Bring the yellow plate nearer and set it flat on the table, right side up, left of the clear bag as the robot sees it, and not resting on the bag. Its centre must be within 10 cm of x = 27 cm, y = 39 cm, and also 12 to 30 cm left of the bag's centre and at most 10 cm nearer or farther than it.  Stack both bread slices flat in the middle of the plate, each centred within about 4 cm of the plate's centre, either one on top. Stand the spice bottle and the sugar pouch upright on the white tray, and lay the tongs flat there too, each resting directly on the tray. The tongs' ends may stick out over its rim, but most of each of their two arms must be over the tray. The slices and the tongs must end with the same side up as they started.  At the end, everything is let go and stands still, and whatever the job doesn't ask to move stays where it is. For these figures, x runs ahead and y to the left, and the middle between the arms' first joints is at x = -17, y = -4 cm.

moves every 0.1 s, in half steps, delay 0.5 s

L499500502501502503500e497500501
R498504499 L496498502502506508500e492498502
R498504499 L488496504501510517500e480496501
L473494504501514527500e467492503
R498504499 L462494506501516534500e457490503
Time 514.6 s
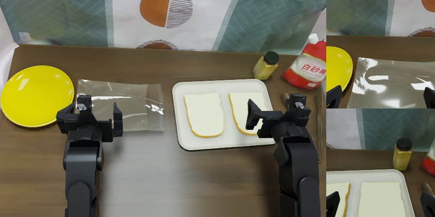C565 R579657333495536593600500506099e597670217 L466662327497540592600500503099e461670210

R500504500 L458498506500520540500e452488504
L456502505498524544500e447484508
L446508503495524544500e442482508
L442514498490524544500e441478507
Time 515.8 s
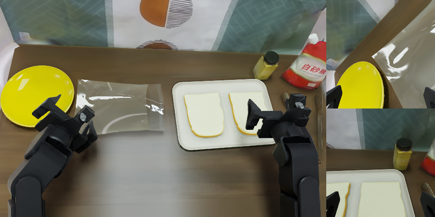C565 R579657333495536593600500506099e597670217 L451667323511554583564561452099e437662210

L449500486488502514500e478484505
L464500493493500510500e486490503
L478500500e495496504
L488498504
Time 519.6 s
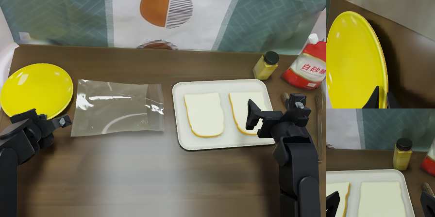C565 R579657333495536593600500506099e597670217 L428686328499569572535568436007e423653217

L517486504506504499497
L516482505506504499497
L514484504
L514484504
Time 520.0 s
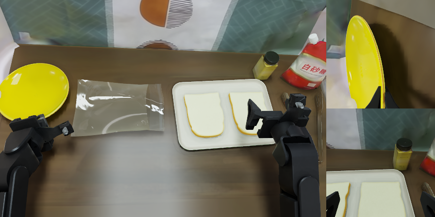C565 R579657333495536593600500506099e597670217 L428684325493557582527580447004e423654211

L509488504
L506494502
L504498501
hold
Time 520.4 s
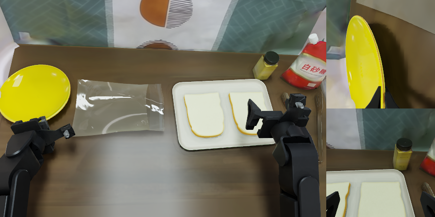C565 R579657333495536593600500506099e597670217 L429684325494556582526581447004e424654210

hold
hold
hold
R517512492486500500500 L510500478500484500497
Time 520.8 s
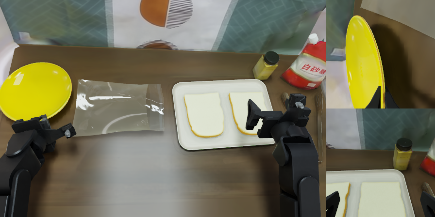C565 R579657333495536593600500506099e597670217 L429682326494555583526581448004e425655209

R531526485471498498500 L517500456500468500497
R549522484470498495500 L532500444503466495497
R552520486470500495500 L523496446502466497497
R549514491472500496500 L507492459499472497497
R545512493473498497500 L505496470497478493497
R549516494472500496500 L498510482487486487497
R549522491469500496500 L498520489481492478497
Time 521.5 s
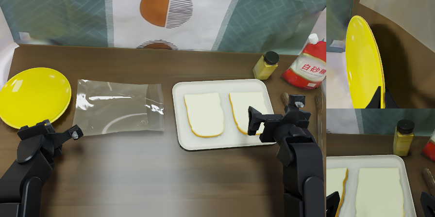C565 R583665328493554584600501507099e601669218 L434684319481556581535581453004e432659205

R548524493469500496500 L488524497478494479497
R550522492469500496500 L489536498478496476497
R533512500482500498500e540482519 L489540495484496485521
R516500508e527488510 L489538491487496494520
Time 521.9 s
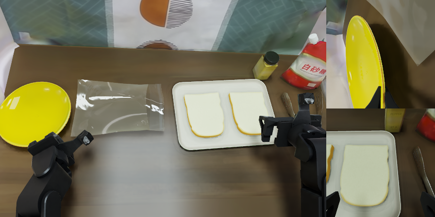C565 R591669324494572569600500508099e609667220 L437684312472561574546576455004e443664202

R502498504 L493534486491496496515
R497498505 L491518492
R498498503 L489518491494498498500
R498498503 L489518491494498498500
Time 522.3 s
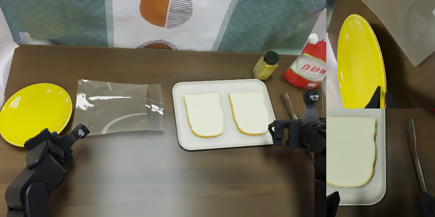C565 R599674322495585553600501508099e615664224 L437684314479570569555566450009e444665206

R498498503 L493514493
R499498504 L500490478498500499506
L507466467498500499506
L511438472495504497533
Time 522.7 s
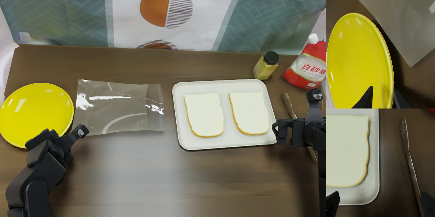C565 R600674322496585553600500509099e617663224 L437686313479572567556564448023e445665206

Re523488501 L520418491497508491531
Re531484501 L506422509503504495518
R505500496 L503432514505504496540
L509448504499506494540
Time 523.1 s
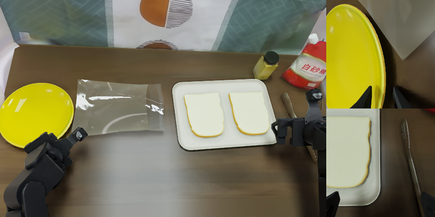C565 R599673322495585553600500509099e618662225 L436688308480576562558560445028e446666206

L503452507498502496528
R495502497e528486501 L502460511499502497509e449480512
R498502499e532482502 L502472508499502497500e430472497
R504502498 L496480495496508507500
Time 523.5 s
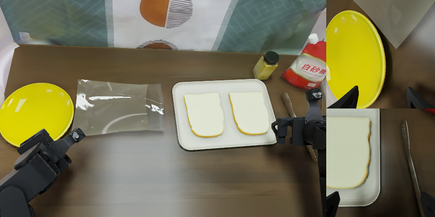C565 R600673323496585553600499509099e621661225 L440677304490581558559552438072e448667209

L501482496496506502500
L512484500497506498500e446472498
Re530482505 L502480504499504502500e430464497
Re534478506 L495482497496508507500
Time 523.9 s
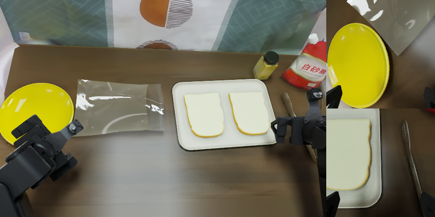C565 R599674323495585553600500509099e622660226 L442670305495582557561548437099e445666213

R504500498 L505488496498506503500
L508492503502504504500e484490502
R496500499 L508492503e487492501
R496500499 L503492499501506506500
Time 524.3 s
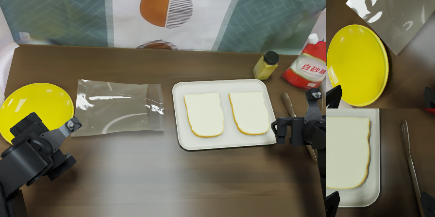C565 R599674323494584553600502507099e625659226 L441667305497584554562544435099e436662212

L498492499501504506500
L500492500
L503494499
L500496500
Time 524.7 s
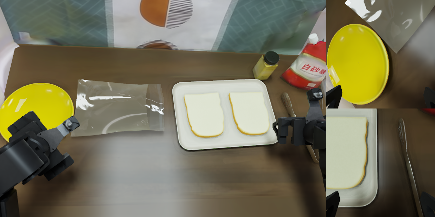C565 R600674323496585553600500508099e628657226 L443667305499584553561543434099e431659212

hold
hold
hold
hold
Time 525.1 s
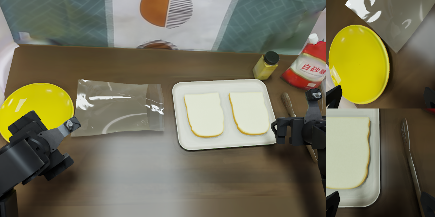C565 R599674323495585553600500509099e628657227 L443666305498584554560544433099e430658212

L505500503e501502503
L520502513502506497500e504502512
L544504528504514493500e508506524
L564506544507518490500e514508540
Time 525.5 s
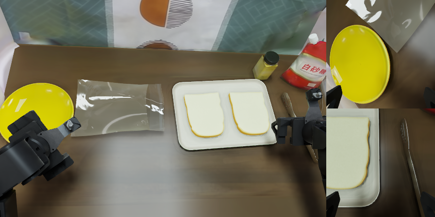C565 R600674323495585553600500509099e628656227 L442666305498584554559545433099e429658212

L589504558509524487500e521510556
L614512563507530486500e528512566
L635510564508536484500e531510577
L654504565509542482500e534506587
L667500559510546485500e538500596
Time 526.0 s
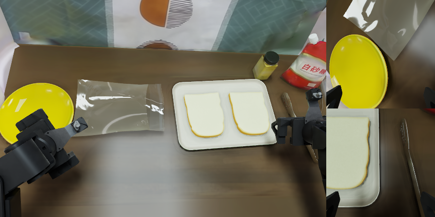C565 R600674323495585553600500509099e628656227 L449665309504582557554547430099e430658216

L682496550509552487500e542494604
L692492535509556489500e548486610
L694490521508560491500e550476614
L693490501507564497500e553466616
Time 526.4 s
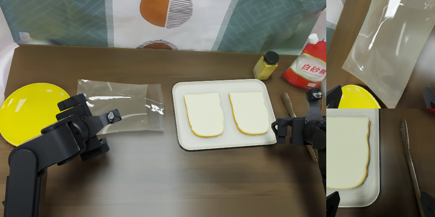C565 R600674323495585553600500509099e628656227 L475665321527575560539549422099e434658230

L681494489508564503500e558456616
L673500472507566507500e562448614
L653510459504564512500e565438609
L629520453505564518500e566430603
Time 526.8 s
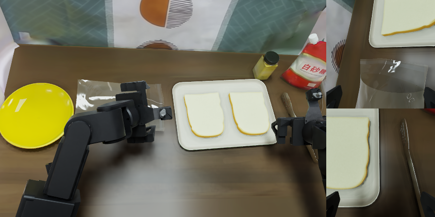C565 R600674323495585553600500509099e628656227 L512663327556567550509555417099e441655250

L602530454505560525500e566422596
L573536457502556530500e569416588
L548540467503552535500e570412579
L523542479504546538500e568410568
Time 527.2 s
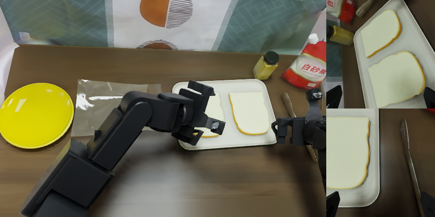C565 R600674323495585553600500509099e628656227 L547662321571566523468560427099e452645272

L501542491505540539500e565410557
L483538503506532542500e562410548
L469530518508526543500e560414539
L463520531510522540500e559420531
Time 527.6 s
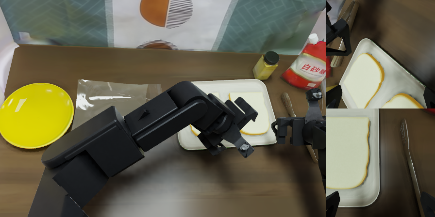C565 R600674323495585553600500509099e628656227 L562669310561579495430552451099e463630289

L462512537509516537500e552428522
L459506540509512534500e548436517
L467498540507508529500e543444511
L472494536508504524500e536454507
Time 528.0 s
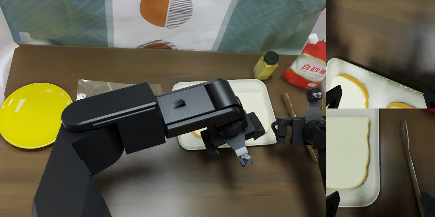C565 R600674323495585553600500509099e628656227 L559677307534593484408530475099e474614299

L482492531508502517500e528466504
L493492522505502510500e521478501
L501492513e513488502
L508494510
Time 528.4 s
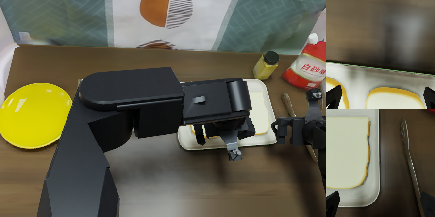C565 R600674323495585553600500509099e628656227 L550680312510598485401508487099e482602303

L509494508
L509494508
L509492508
L509492508
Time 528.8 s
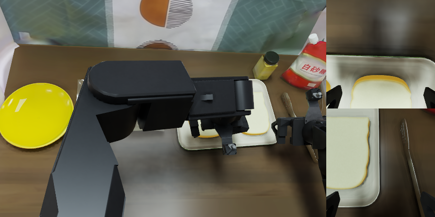C565 R600674323495585553600500509099e628656227 L546680315501599487401500489099e485597304

L508494505
L503498502
hold
hold
L500522500
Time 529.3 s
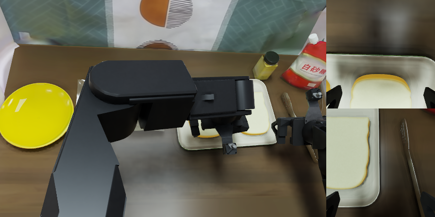C565 R600674323495585553600500509099e628656227 L546679316501599488401500489099e486597304

L498544499
L495554497
L494554494
L495532511
L494516520
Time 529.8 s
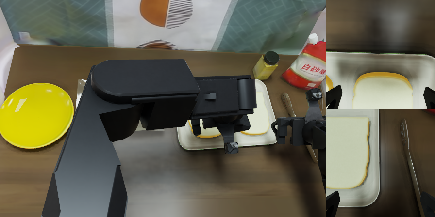C565 R600674323495585553600500509099e628656227 L547679317501599489401500488099e487597303

L494510517
L496506517
L499502516
L497500519
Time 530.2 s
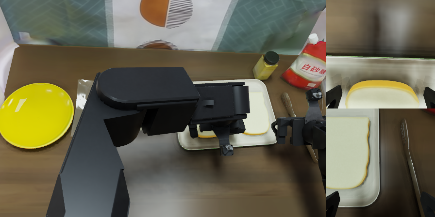C565 R600674323495585553600500509099e628656227 L546688318501599488401500488099e489600303

L495502518
L497508512
L498512506
L499512502
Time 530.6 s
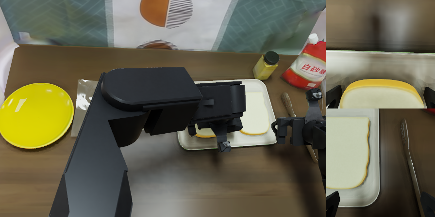C565 R600674323495585553600500509099e628656227 L546689321501599488401500488099e490600302

L498510499
L499508497
L501506496
L501506496
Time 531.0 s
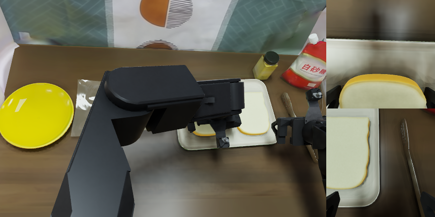C565 R600674323495585553600500509099e628656227 L545690323501599489401500488099e491600302

L501506496
L501506496
L499506494
L499504494
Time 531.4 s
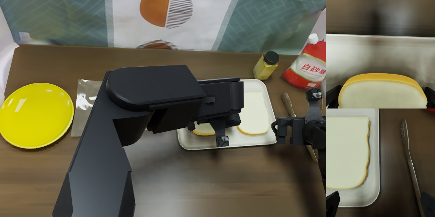C565 R600674323495585553600500509099e628656227 L545690324501599489401499488099e492600302

L499502497
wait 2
L499502497500502500492
L499502497500502500492
L498502499500500500486
